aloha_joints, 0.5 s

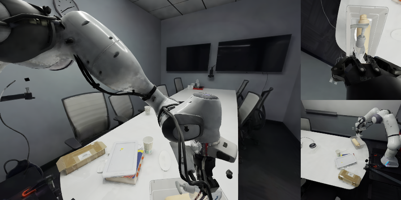R joints -35 40 -13 -96 11 140 -2, 478 -509 233, 4 -7 -100, 79 61 -1, 36. Camera 99 -537 662, 81 52 -28, 54 -84 -2
[-0.609, 0.691, -0.234, -1.683, 0.188, 2.448, -0.035, 0.41]

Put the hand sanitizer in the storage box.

[-0.607, 0.750, -0.257, -1.638, 0.231, 2.526, -0.024, 0.00]
